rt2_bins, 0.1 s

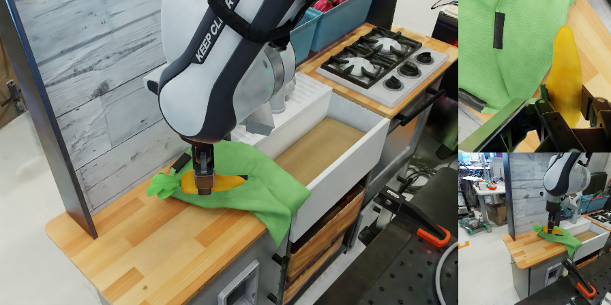R 615 5 89, 0 0 -100, -78 62 0, 31. Camera 197 341 664, 53 -50 -69, -68 -73 0

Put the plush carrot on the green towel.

0 131 118 125 129 128 126 255
